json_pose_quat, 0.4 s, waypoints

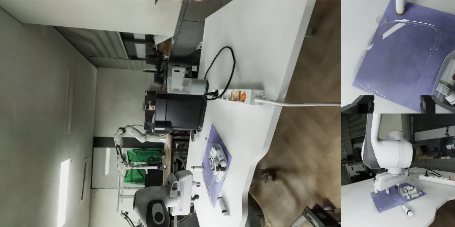R 545 157 95, 21 7 -98, 31 -95 -1, 50. Camera 44 -495 315, 88 46 -11, -8 -9 -99
{"arm": {"position": [0.545, 0.157, 0.095], "rotation": [0.020, -0.981, -0.158, -0.109], "gripper": 0.050}}

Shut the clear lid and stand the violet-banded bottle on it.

{"arm": {"position": [0.469, 0.141, 0.086], "rotation": [0.002, -0.996, -0.025, -0.086], "gripper": 0.048}}
